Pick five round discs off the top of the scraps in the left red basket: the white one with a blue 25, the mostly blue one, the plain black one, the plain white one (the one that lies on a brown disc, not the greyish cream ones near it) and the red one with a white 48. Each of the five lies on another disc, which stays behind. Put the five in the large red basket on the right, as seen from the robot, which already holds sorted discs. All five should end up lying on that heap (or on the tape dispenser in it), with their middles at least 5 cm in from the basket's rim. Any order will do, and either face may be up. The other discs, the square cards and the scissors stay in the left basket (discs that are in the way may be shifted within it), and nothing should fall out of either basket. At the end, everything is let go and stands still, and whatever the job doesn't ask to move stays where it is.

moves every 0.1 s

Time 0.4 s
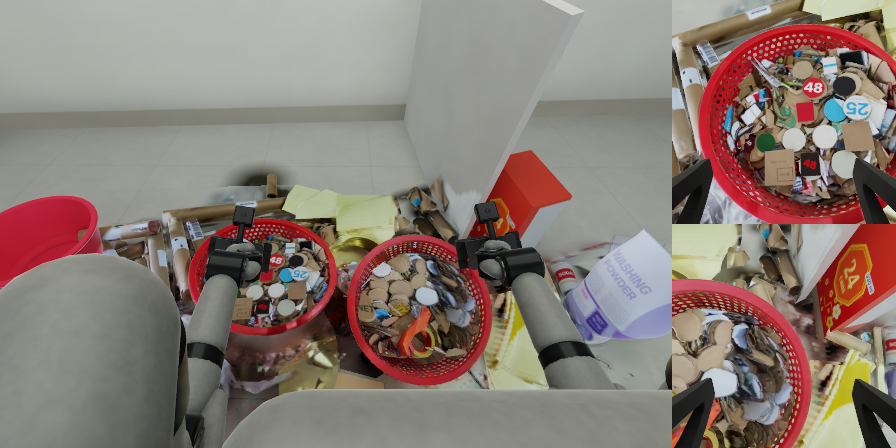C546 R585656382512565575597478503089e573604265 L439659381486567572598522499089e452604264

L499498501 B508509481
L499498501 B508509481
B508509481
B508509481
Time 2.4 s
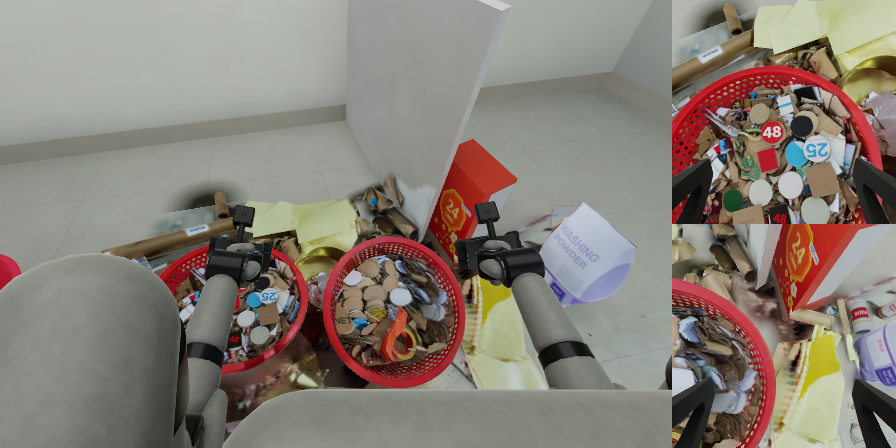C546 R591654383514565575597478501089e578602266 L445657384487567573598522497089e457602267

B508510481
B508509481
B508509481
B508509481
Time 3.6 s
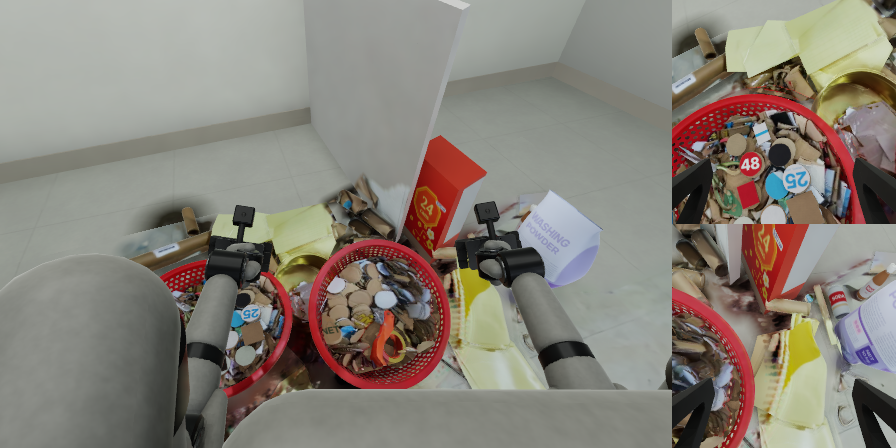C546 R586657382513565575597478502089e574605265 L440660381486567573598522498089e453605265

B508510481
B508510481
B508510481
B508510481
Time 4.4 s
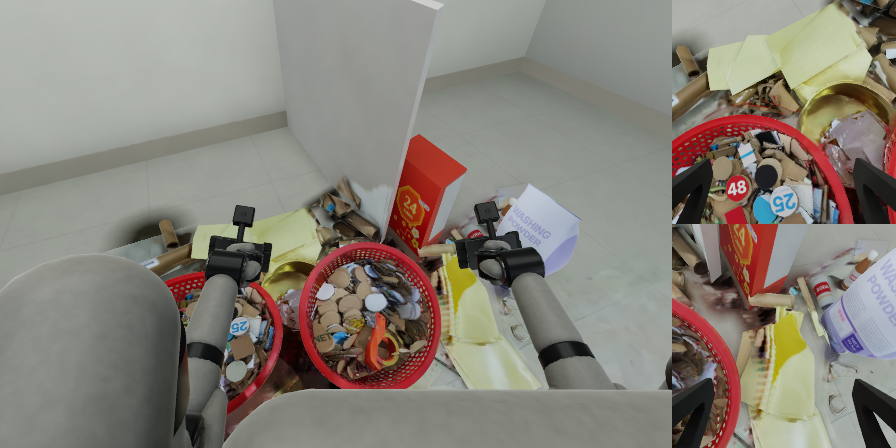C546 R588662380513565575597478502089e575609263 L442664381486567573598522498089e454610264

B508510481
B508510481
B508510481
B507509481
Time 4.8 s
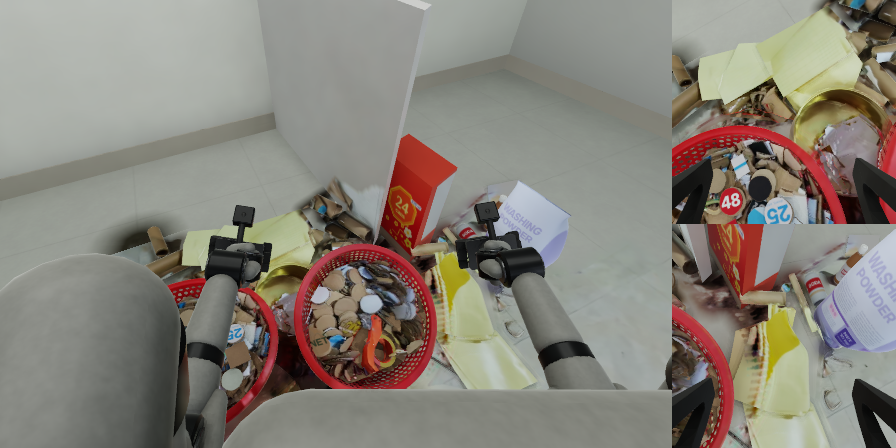C546 R590653385512565575597478503089e579601268 L444656384486567573598522499089e457601267

B507509481
B507509481
B508510481
B508510481
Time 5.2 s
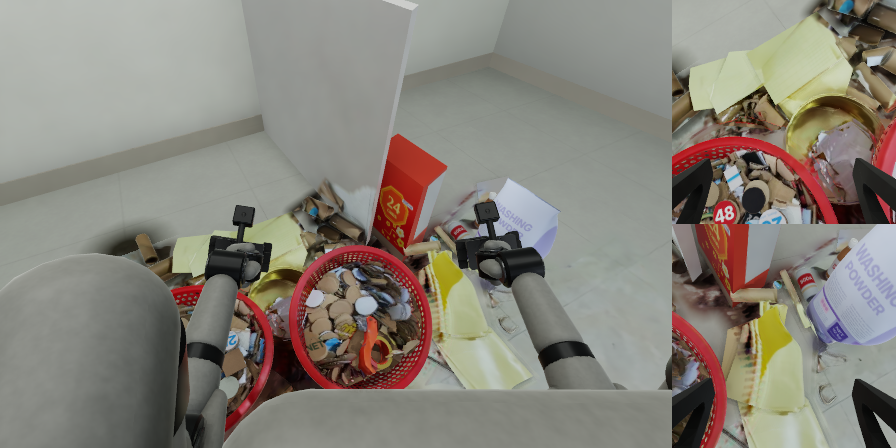C546 R590656382513565575597478502089e577604265 L444659381486567573598522498089e456605265

B508510481
B508510481
B508509481
B508509481
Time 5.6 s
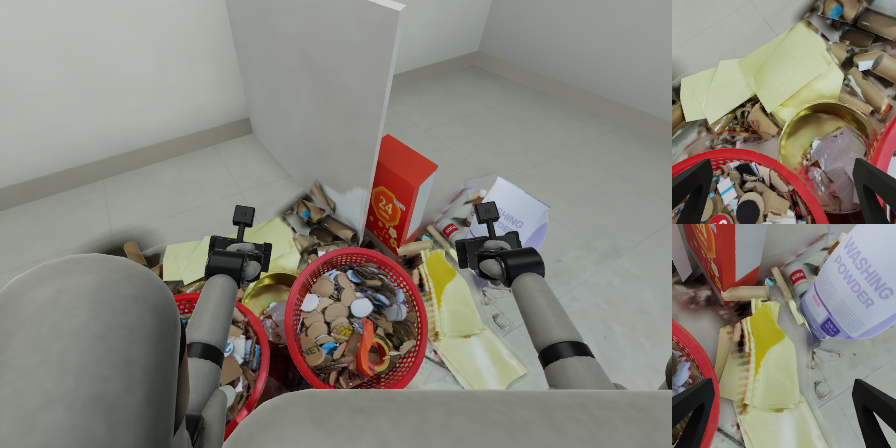C546 R590657382513565575597478502089e577604265 L444659383487567573598522498089e455605266

B508509481
B508510481
B508510481
B507510481
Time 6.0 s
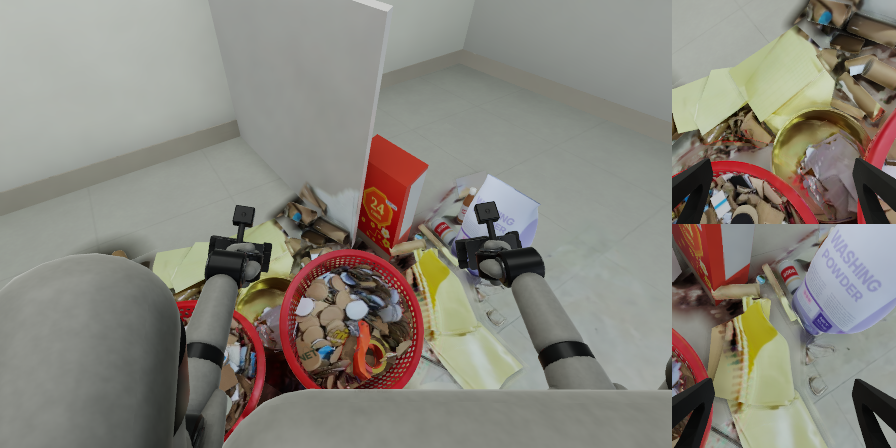C546 R588657382513565575597478503089e576605265 L442660381486567573598522499089e455605265

B507510481
B507509481
B508509481
B508509481
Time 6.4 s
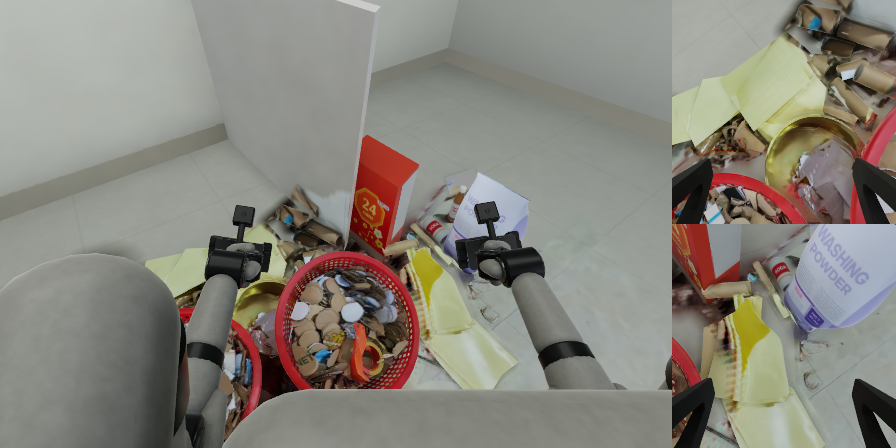C546 R589655381514565575597478501089e574603264 L443658383487567573597522497089e453603267

B508510481
B508510481
B507510481
B507510481
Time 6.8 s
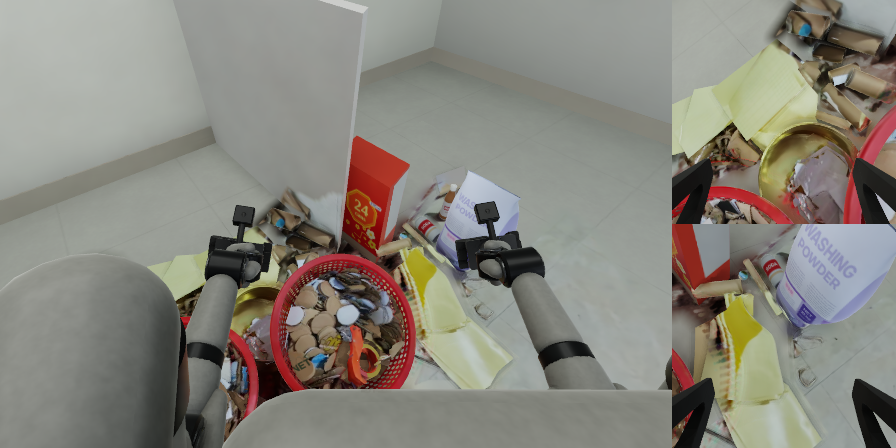C546 R587656386513565575597478503089e575604269 L441659385486567573598522499089e454605269

B507509481
B508509481
B508509481
B508510481
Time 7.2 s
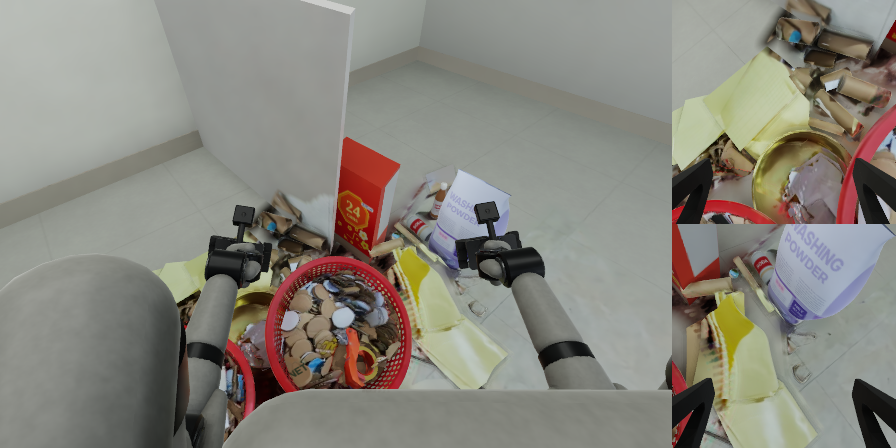C546 R590650386513565575597478502089e577598269 L444653386486567573598522498089e456599269

B507510481
B507510481
B507510481
B506507487
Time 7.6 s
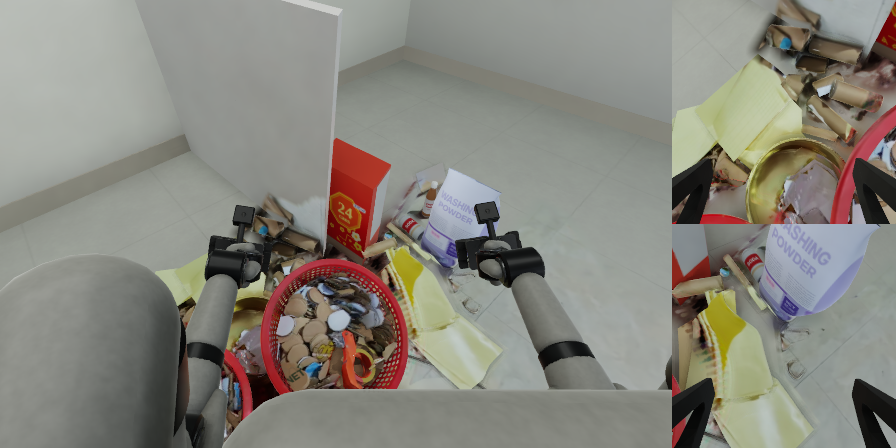C546 R589657383513565575597478502089e576605266 L443660383486567573598522498089e455605266

B504505493
hold
hold
hold
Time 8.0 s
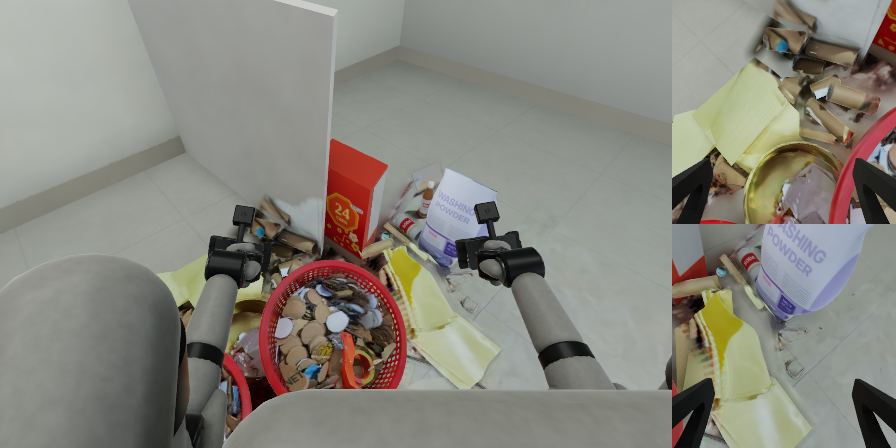C546 R589657383513565575597478503089e576605266 L442660382486567573598522499089e455605266

hold
L491509491496500499480
L482517482491500497480
L481515483492500497489
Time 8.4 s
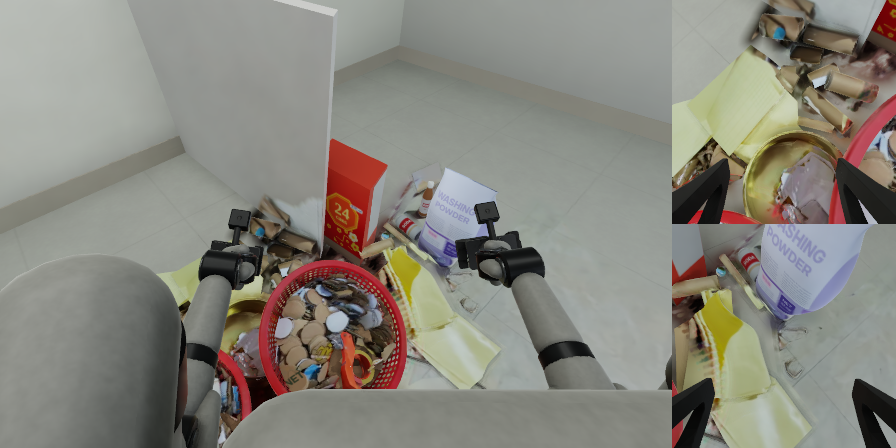C546 R589657383513565575597478503089e576605266 L441662380488571569598520497067e454605266

L478514483492500498500
L480519479490500497500
L474522475489499497500
L473522476489499497500
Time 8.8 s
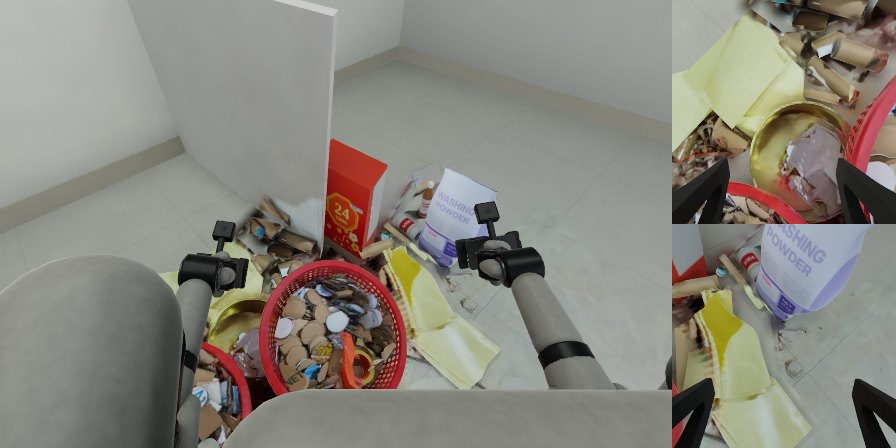C546 R589657383513565575597478503089e576605266 L431669372490580559599516495067e449603264

L474521476489500497500
L474521476489500497500
L473517479490499497500
L473518479490499497500
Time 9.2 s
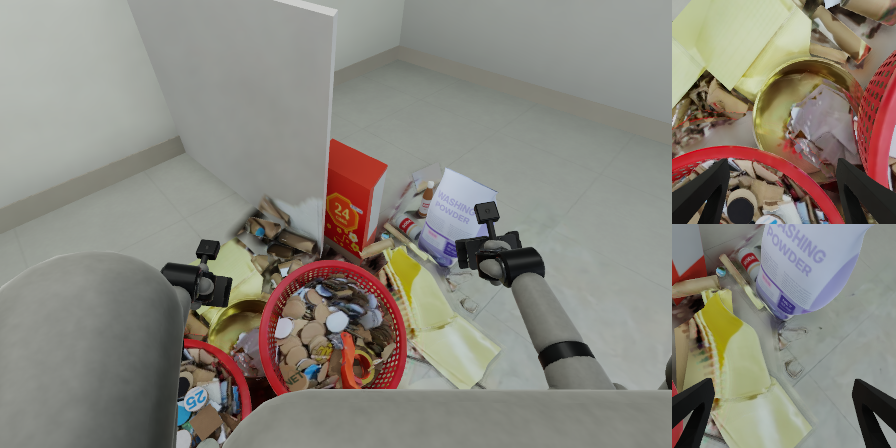C546 R589657383513565575597478503089e576605266 L423678362494588546599510493067e444600265

L474519478490499497500
L474519478489499497500
L475519479489500497500
L475517481490500497500
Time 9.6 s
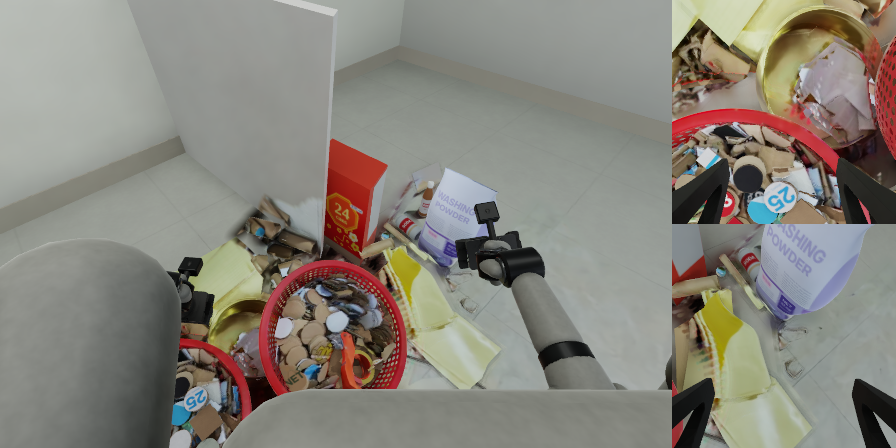C546 R589657383513565575597478503089e576605266 L413687353498595532600504493067e441596270

L477519481490501497500
L478520482490501497500
L479519484491500498500
L485518489491500496500
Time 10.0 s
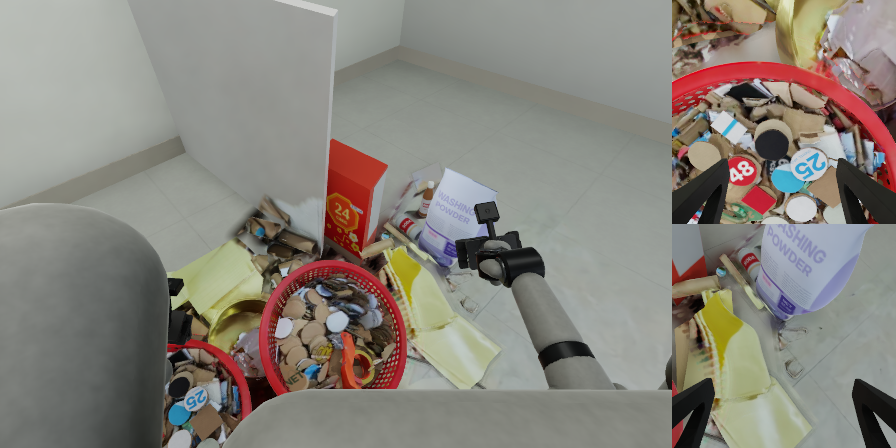C546 R588657383513565575597478503089e576605266 L400695342499599517600502493067e442589282

Re506529497 L495521492491501494500e505518517
Re507537497 L496527491493501495500e500534504
R500508498e508539497 L495526491492499496500e495531505
R501508496e509539497 L490526488492499497500e494533504
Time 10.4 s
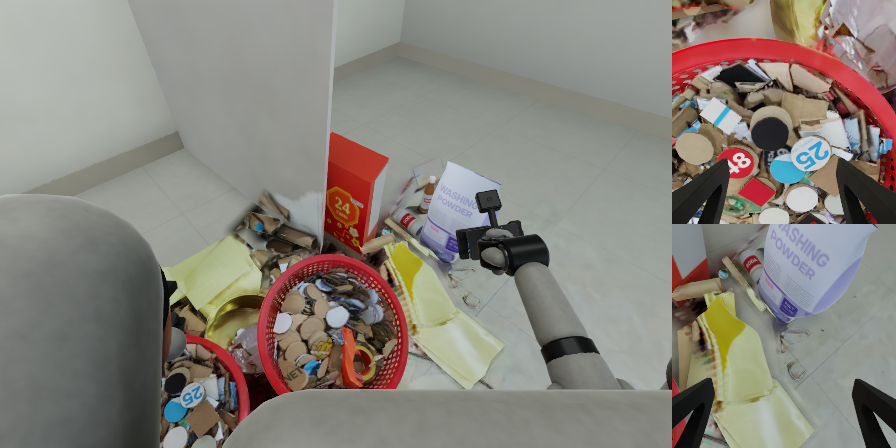C545 R585644388513565575598478503089e575600270 L397689343504599509600496492067e442582291

R501502498e509538499 L490521494492500497500e493529506
R500494502e509537501 L486522491492499498500e493531504
R500495501e510536503 L487517497493499498500e492528507
R499495501e510535504 L488520493493499497500e492531504
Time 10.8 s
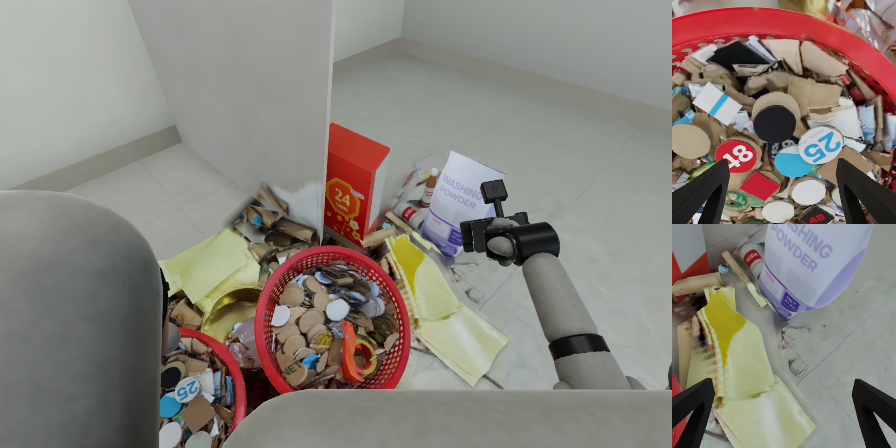C546 R584640382513566574598478502089e574604265 L392689335507600502599493492067e439584287

R500493501e509532505 L490515497494499497500e493526506
R500494500e507527505 L491512498495499498500e493521505
R499496500e507527505 L491515499495500499500
R500497499 L491518498495500499500
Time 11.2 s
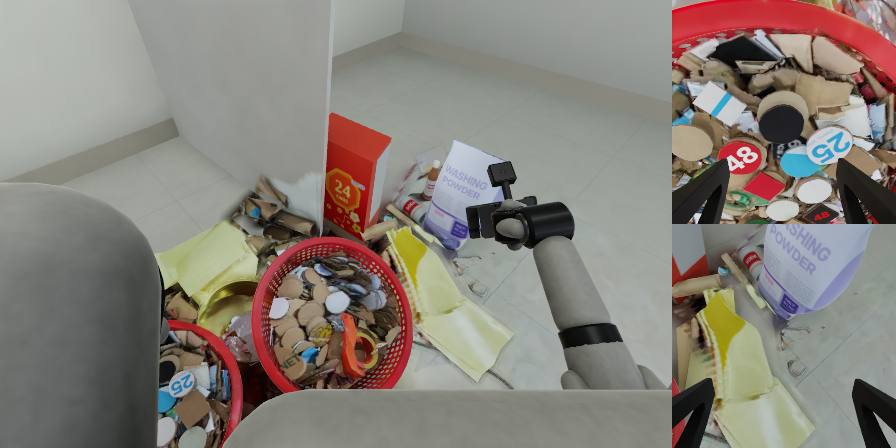C546 R589631381514565574598478501089e579604265 L393684337508600496599491491067e440583289

R499496499 L492520493494499499500
R500495499 L494518494495499498500
R499496500 L494516496496499498500
R499496499 L492511498497499499500
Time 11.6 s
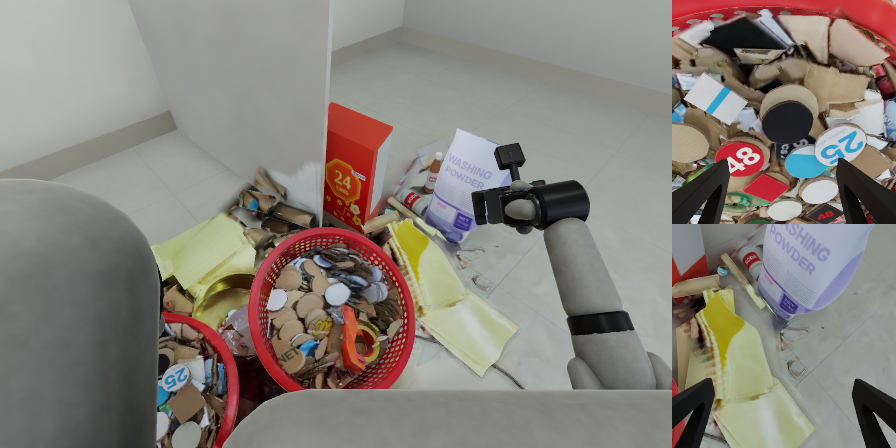C546 R585618388512565575598478503089e580599273 L389677336511599491599489495067e438578292

R499496499 L494510497497500500500
R500495499 L497511495497500500500
R500494499 L497509495497500499500
R500494500 L496508496
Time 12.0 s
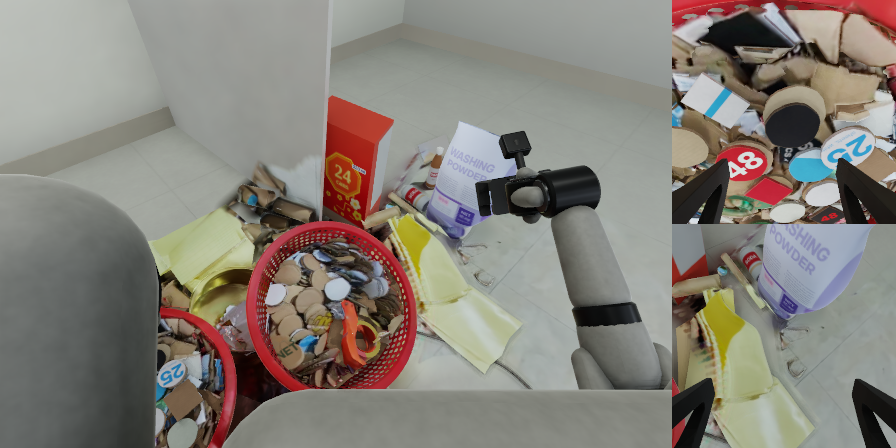C546 R593611382512565575597478504089e590596269 L397673328512599488599488496067e446575286

R499497500 L495505497
L497503497
R500497499 L498501497
R500496500 L499500497
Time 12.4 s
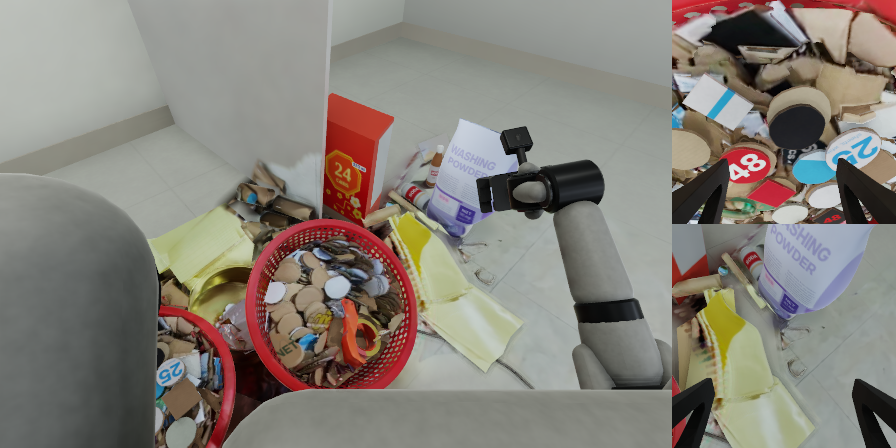C546 R587612383513565575598478502089e582599271 L389675332512598487599487494067e438577290

R500497500 L499500498
hold
hold
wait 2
L497502499500501501500e499506495
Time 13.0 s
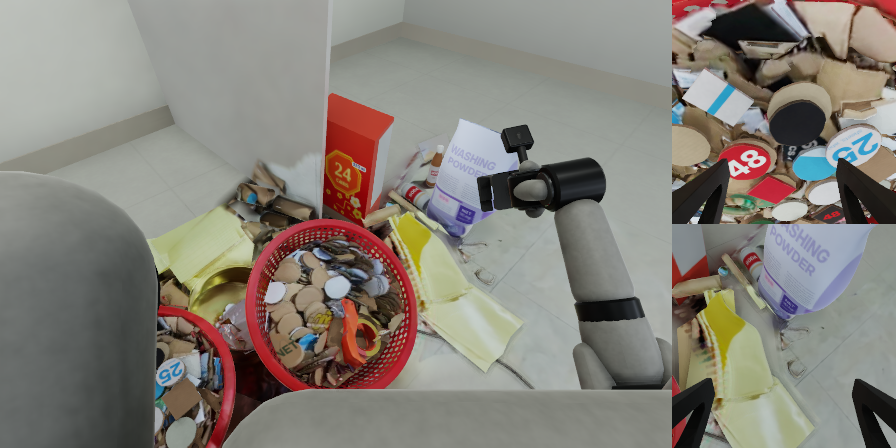C546 R587611383513565575598478502089e582599271 L389675332512598486599487494067e438577290

L488506494502503502500e496513487
L474511487504506504500e492520477
L464518473503509506500e490525468
L466520470504513506500e488526460
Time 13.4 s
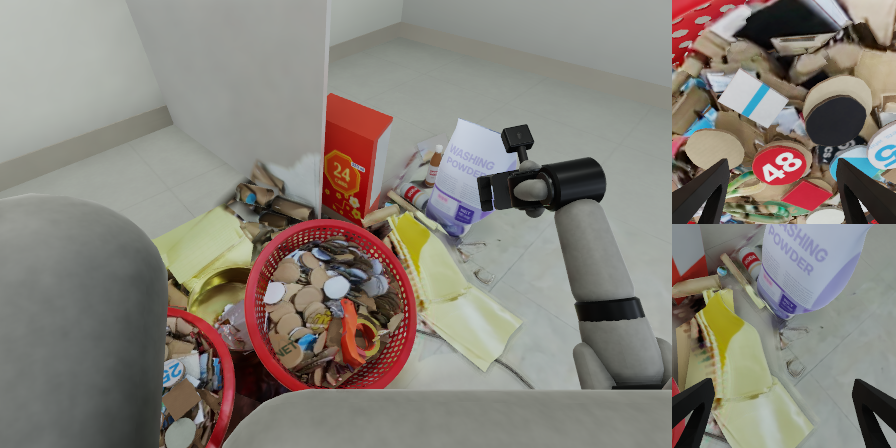C546 R587611383513565575598478502089e582599271 L380678329506600492598493483067e434583281

L473518472504518506500e485526450
L480514474504521505500e485521447
L493515474503523503500e487516448
L506515476503523501500e489512451
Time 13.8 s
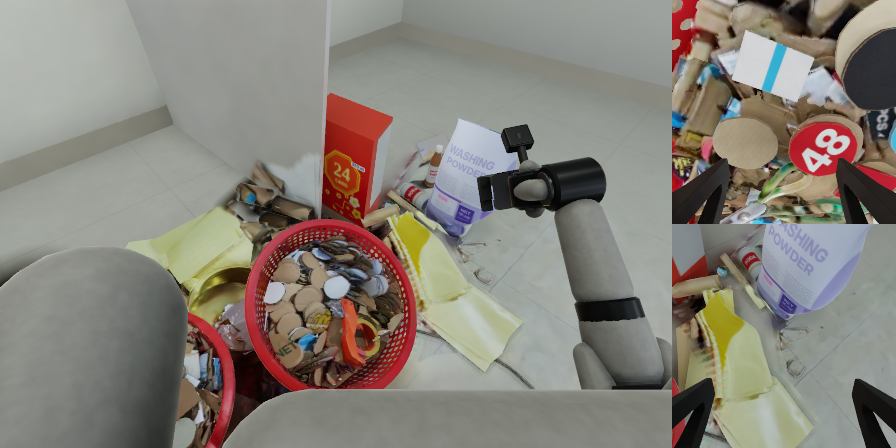C546 R587611383513565575598478502089e582599271 L374682322499600499589500455067e428590262

L514514478501520500500e491507457
L517512482500516499500e494503468
L513508488500511499500e496502480
L505504494500505500500e498501491
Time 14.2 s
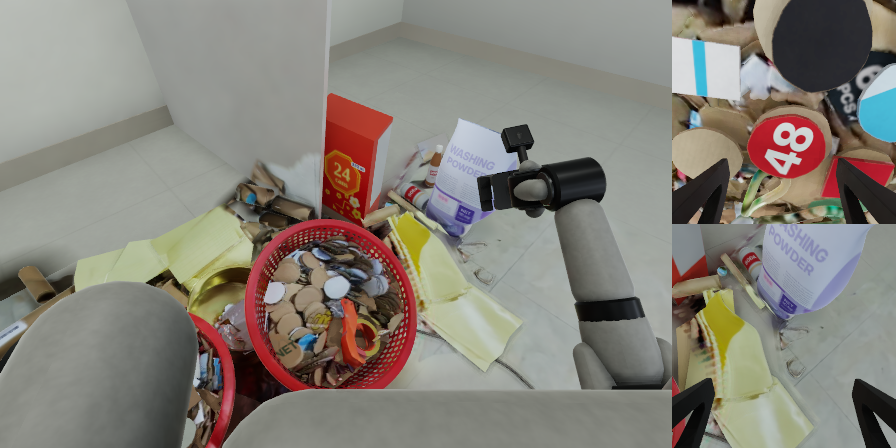C546 R587611383513565575598478502089e582599271 L379685316501600500579499439067e426592251

L500502498
hold
hold
hold
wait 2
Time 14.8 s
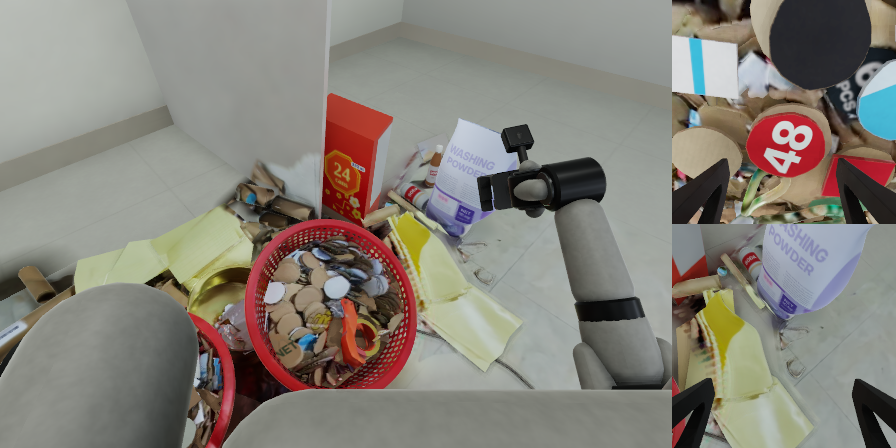C546 R587611383513565575598478502089e582599271 L379685316500600500579500438067e426592251

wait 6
L500505499
L500508499
L501510499
L502508503
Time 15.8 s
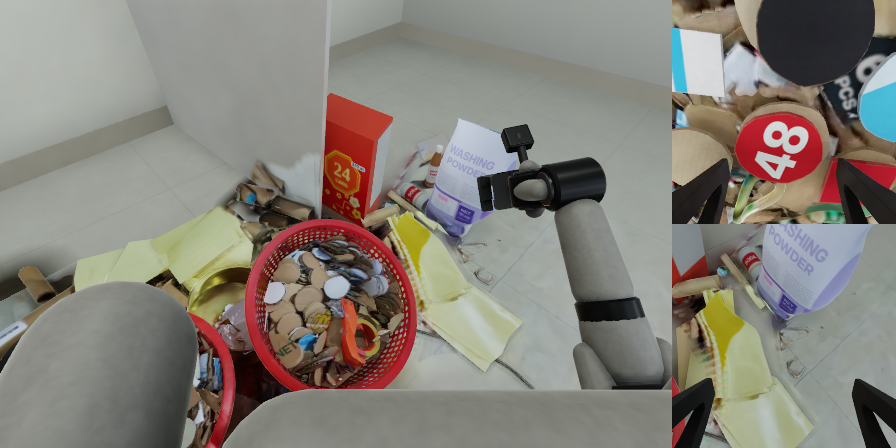C546 R587611383513565575598478502089e582599271 L379688314500600499578499438067e426592251

L502507505
L501507503
L501505502
L501503503
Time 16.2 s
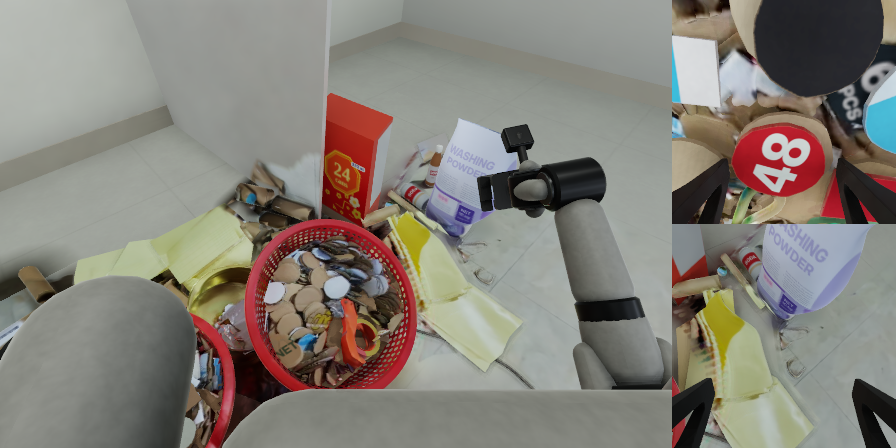C546 R587611383513565575598478502089e582599271 L380690315500600500578500438067e427592253

L501501503
L501501502
L501501502
L501501502
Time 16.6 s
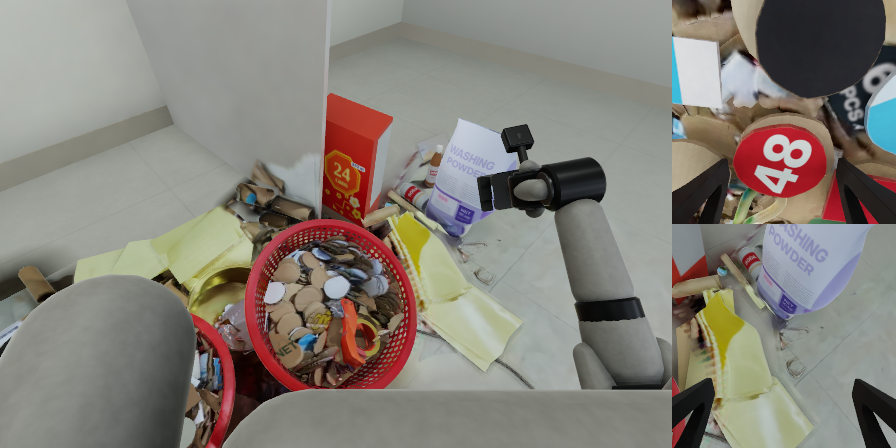C546 R587611383513565575598478502089e582599271 L380690315500600500578500438067e427592253

L501501502
hold
hold
hold
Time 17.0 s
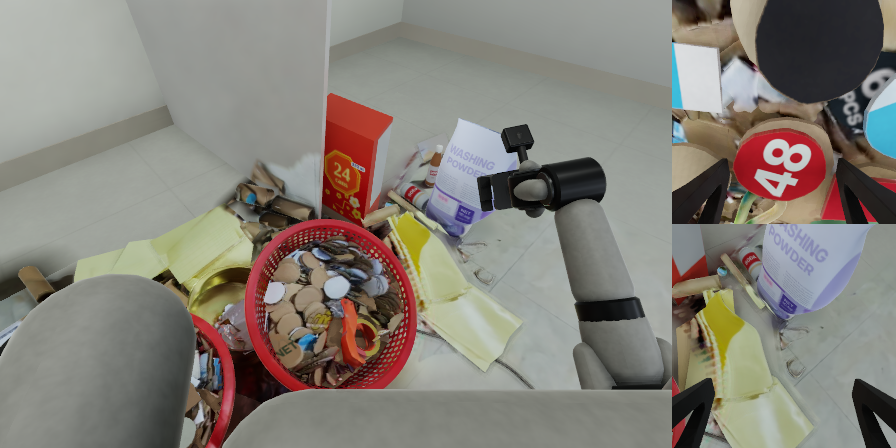C546 R587611383513565575598478502089e582599271 L380690316500600500578500438067e427592254

hold
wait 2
L500501500500500500481
L500501500500500500481
L500501500500500500489
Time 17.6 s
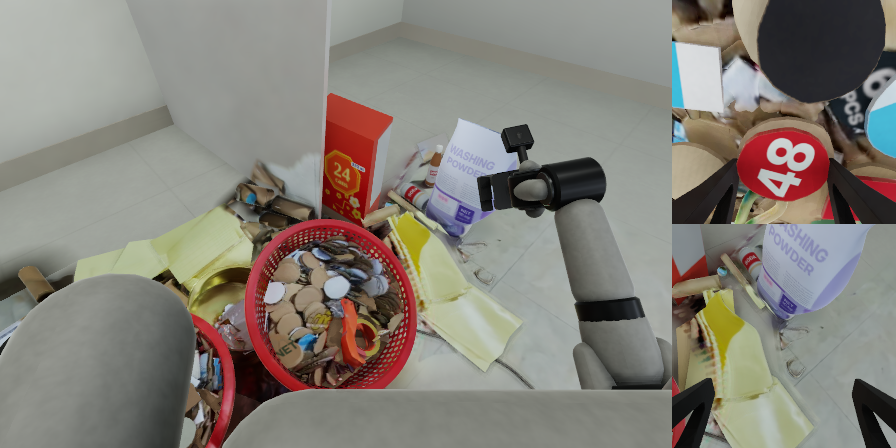C546 R587611383513565575598478502089e582599271 L380690316500600500578500438055e427592254

L500501500500500500495
L500501500500500500495
L500501500500500500495
L500496500500500500505
L500491499
L500481500
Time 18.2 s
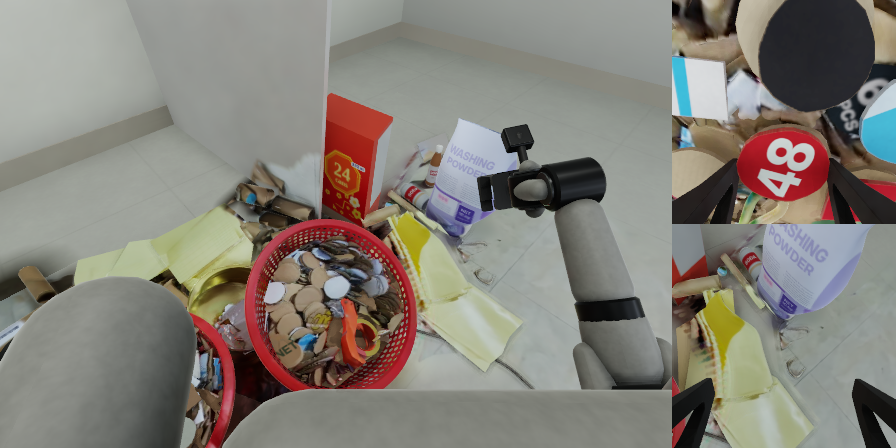C546 R587611383513565575598478502089e582599271 L381689317500600501578501437055e427592253

L497475495
L496482496
L498494496
L501501496
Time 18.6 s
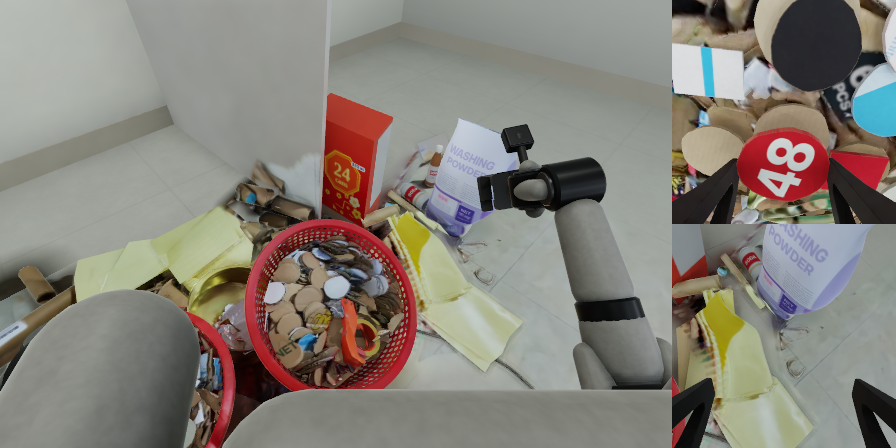C546 R587611383513565575598478502089e582599271 L380682317499600502577502437055e425591248

L501501496
L501500496
L500500497
hold
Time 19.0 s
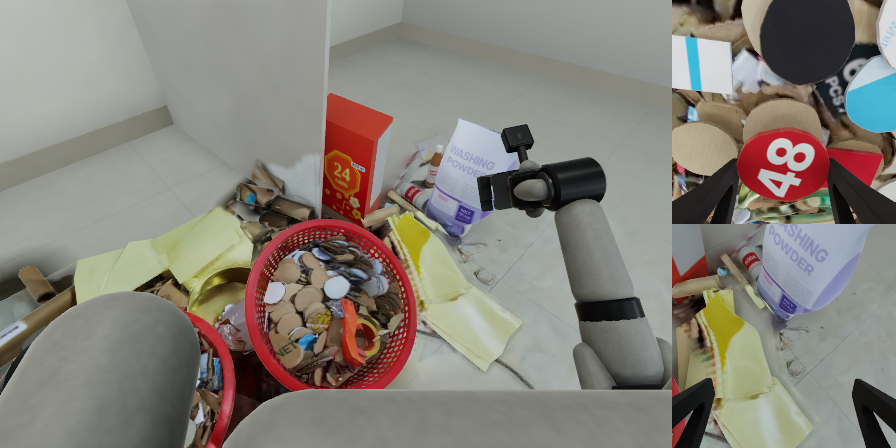C546 R587611383513565575598478502089e582599271 L380683315500600500578500438055e425591247

L499499502
L499499502
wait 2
L513490506501501501500
L526479512502502502500
L539470518504504503500
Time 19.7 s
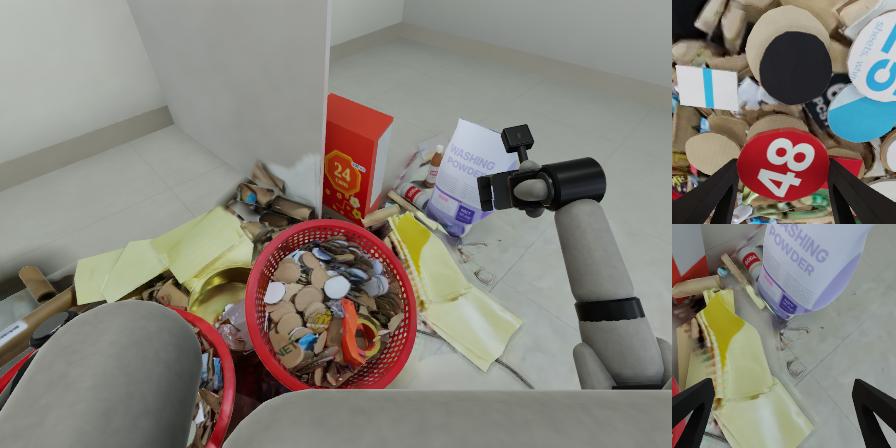C546 R587611383513565575598478502089e582599271 L387676320499600503577503437055e424591244

L542470515503504503500
L544468515503505504500
L544467517503505504500
L545467518504506504500
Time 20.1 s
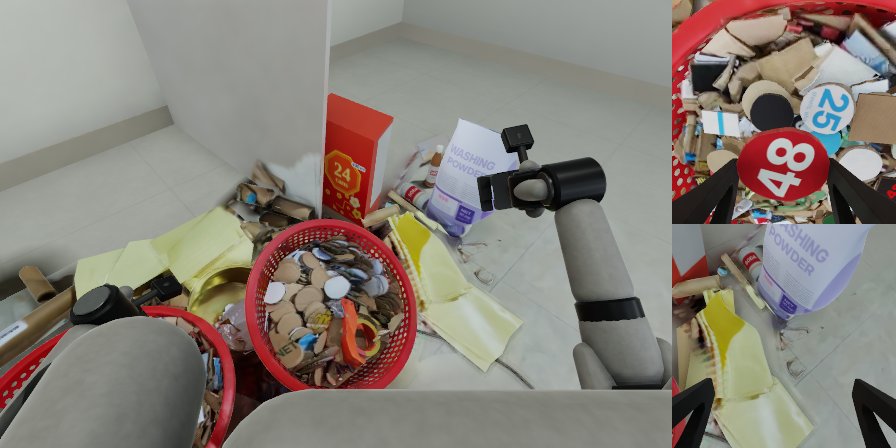C546 R587611383513565575598478502089e582599271 L404661328494599510574511433055e423590240

L546468518504507503500
L545467518503507503500
L545466520503507503500
L544461524505507503500
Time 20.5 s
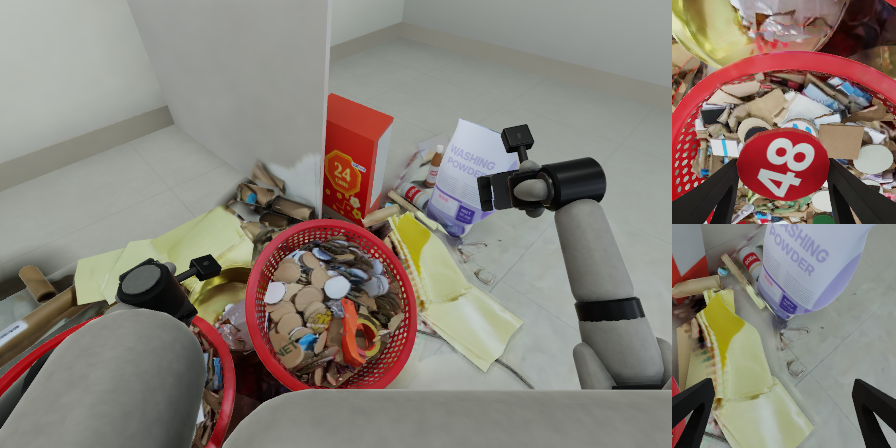C546 R587611383513565575598478502089e582599271 L423649334492599514567515427055e421587244

L542460525505507503500
L538480522503506503500
L533497521503505503500
L526505518503503502500
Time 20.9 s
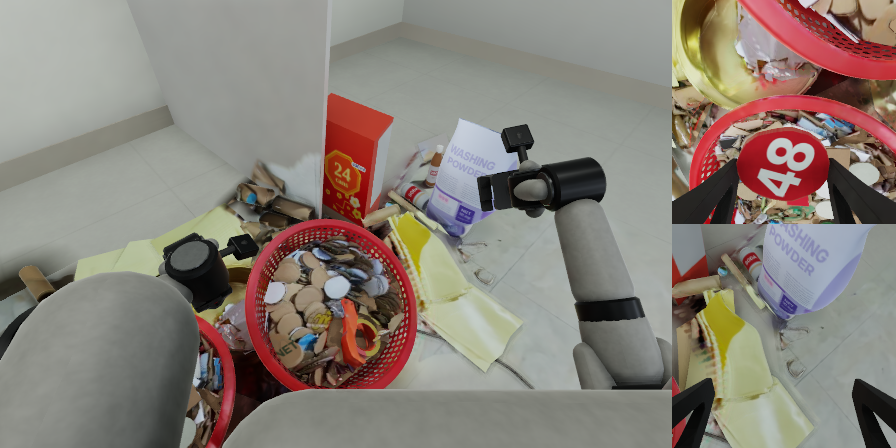C546 R587611383513565575598478502089e582599271 L439642341491598517560519422055e420583254

L526509518503503501500
L529512518503504501500
L530512519503504501500
L532513519502504501500
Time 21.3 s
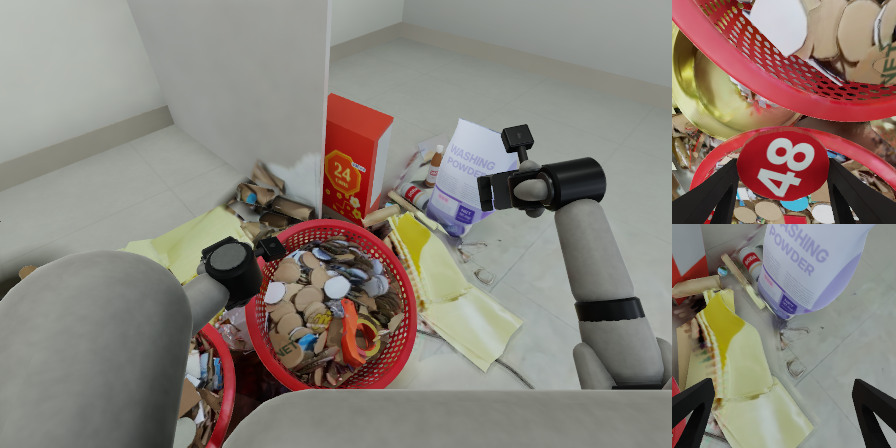C546 R587611383513565575598478502089e582599271 L450648345491598518556520420055e426587261

L532513520502504502500
L533512520502504501500e526516517
L532512519502503501500e527516516
L535514517501504500500
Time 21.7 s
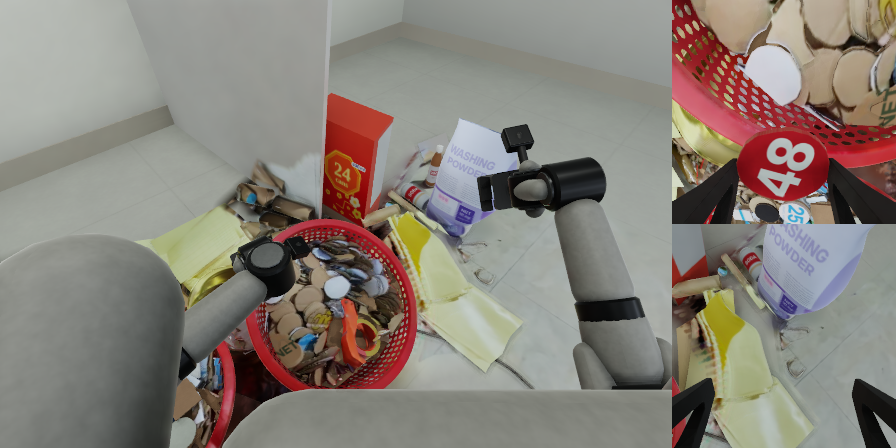C546 R587611383513565575598478502089e582599271 L461654351490598519553522418055e435592268

L537515516500505500500
L535512519501504501500
L535512520501504501500
L536512519501505501500
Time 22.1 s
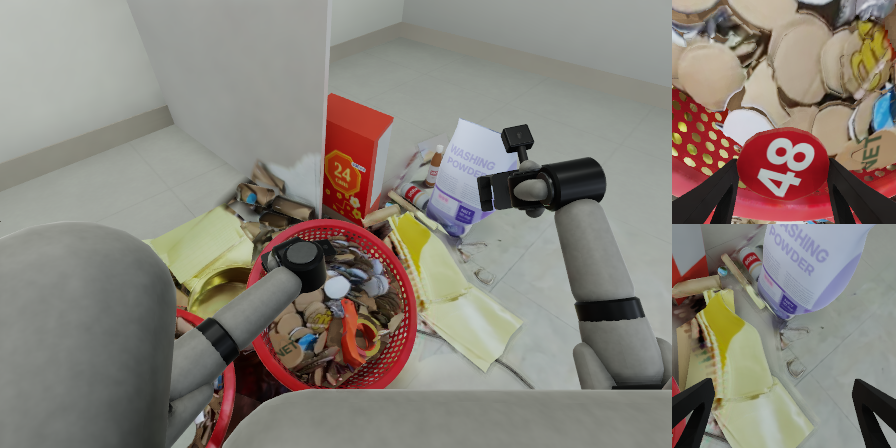C546 R587611383513565575598478502089e582599271 L472660356490598517551520416055e444594273

L536513518501504501500
L537513518501504501500
L538512518501504501500
L533513516501504501500
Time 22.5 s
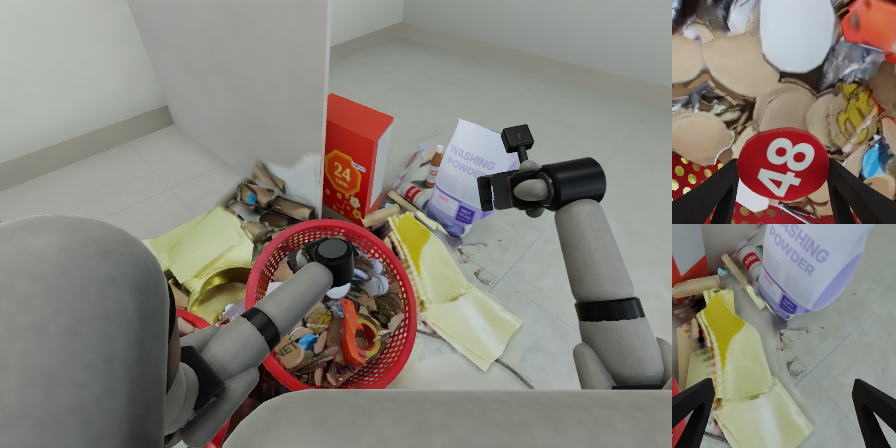C546 R587611383513565575598478502089e582599271 L485667361489598516547519414055e457596280

L526513513501504501500
L520512510
L514509510
L513507509501502500500
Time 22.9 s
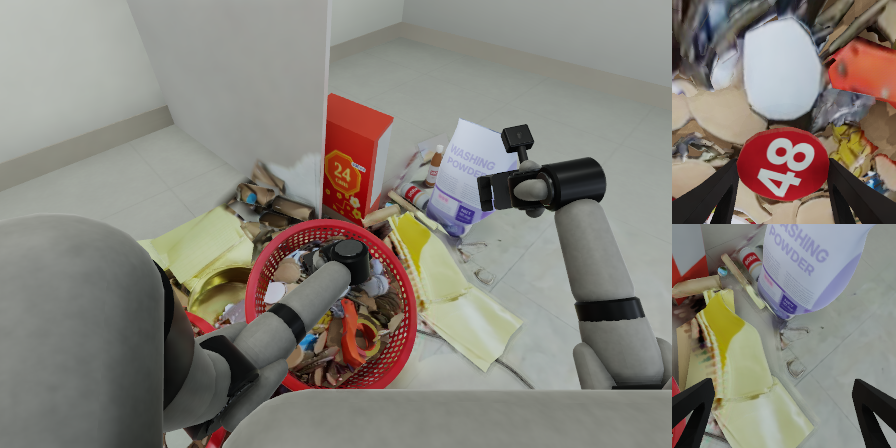C546 R587611383513565575598478502089e582599271 L491671364489598516545519413055e465597283

L511506507
L507505506
L504505506
L503506504
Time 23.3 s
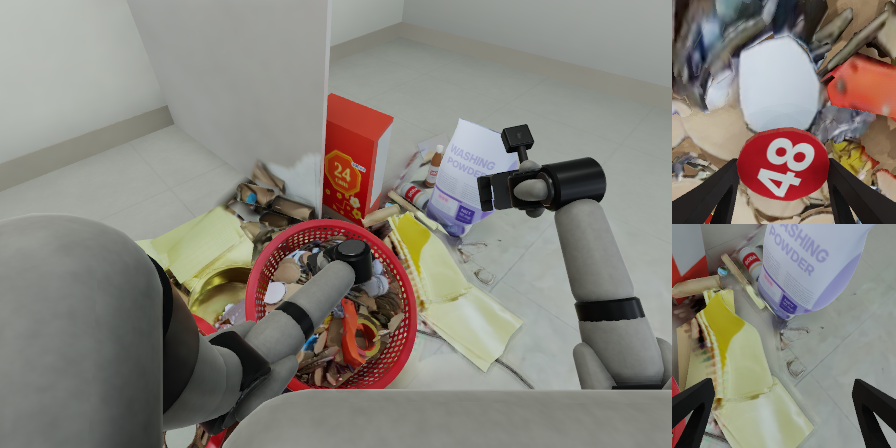C546 R587611383513565575598478502089e582599271 L493674365490598516544519412055e468596284

L503507503
L504507503
L503505501
L503502501
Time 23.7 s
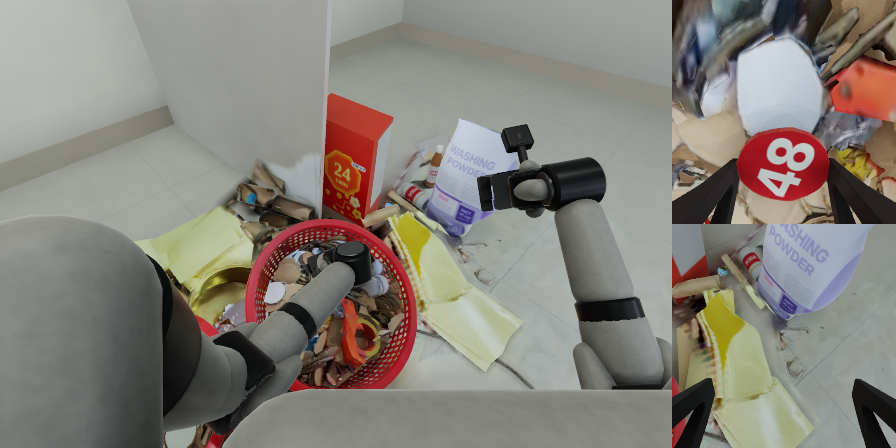C546 R587611383513565575598478502089e582599271 L493676365489598516544519412055e470597284

L503500503
L503501502
L503500503
L502500501
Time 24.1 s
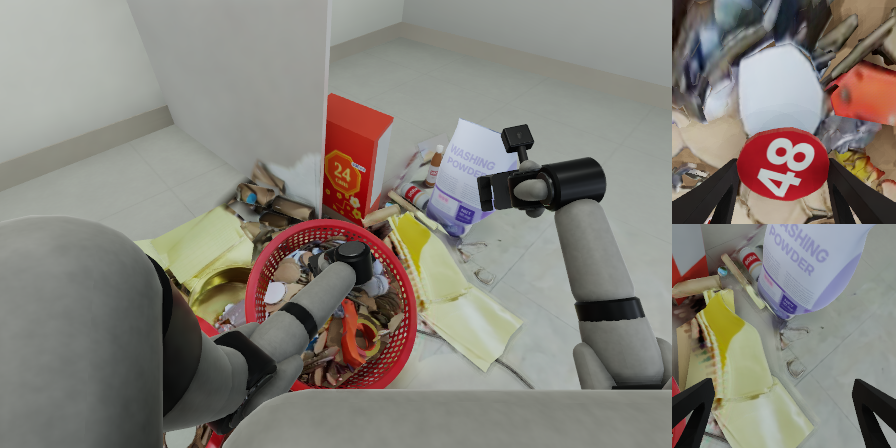C546 R587611383513565575598478502089e582599271 L494676366490598517544520412055e470597284

hold
hold
L500501501500500501515
L501501500500500501515
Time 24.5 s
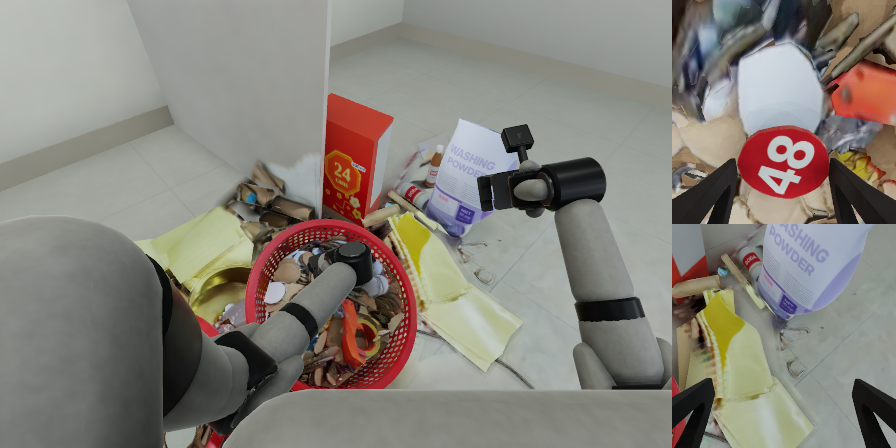C546 R587611383513565575598478502089e582599271 L493676366489598517544520412062e470597284

L501500500500500500512
hold
hold
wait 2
L499491500
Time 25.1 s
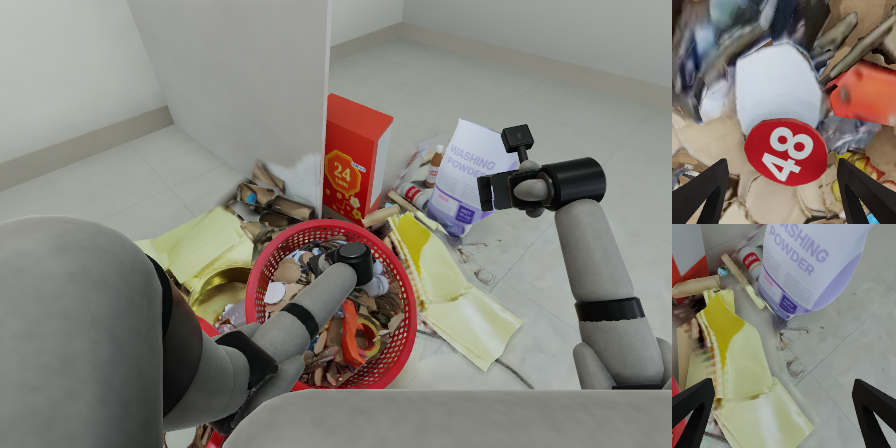C546 R587611383513565575598478502089e582599271 L494676366489598517544520412068e469597284

L498481499
L481470489502498499500
L462464482503496499500
L449467475502494499500
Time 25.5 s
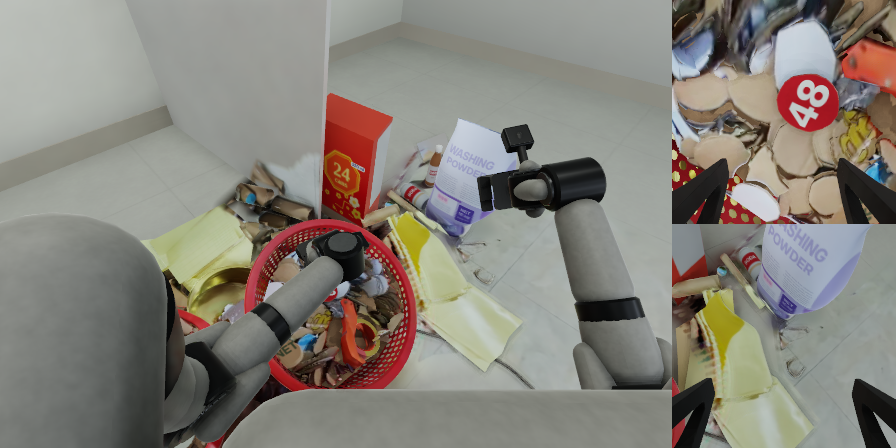C546 R587611383513565575598478502089e582599271 L486660364491597523547524415068e456596280

L448473469500494499500
L451473467499494499500
L453470470499493498500
L456483474498493498500
